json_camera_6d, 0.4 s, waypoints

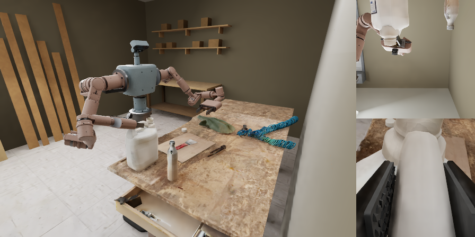R -222 39 1049, 59 12 80, 80 9 -60, 28. L 187 -50 1398, -62 42 -67, 78 21 -59, 82. Camera 662, 0 -94 -34
{"right": {"position": [-0.222, 0.039, 1.049], "rotation": [0.140, -0.989, 0.043, 0.797, 0.087, -0.598], "gripper": 0.028}, "left": {"position": [0.187, -0.050, 1.398], "rotation": [0.111, 0.882, 0.457, 0.780, 0.208, -0.590], "gripper": 0.082}}

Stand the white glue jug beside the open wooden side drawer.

{"right": {"position": [-0.222, 0.039, 1.049], "rotation": [0.135, -0.990, 0.042, 0.797, 0.083, -0.599], "gripper": 0.014}, "left": {"position": [0.187, -0.050, 1.398], "rotation": [0.111, 0.882, 0.457, 0.780, 0.207, -0.590], "gripper": 0.082}}
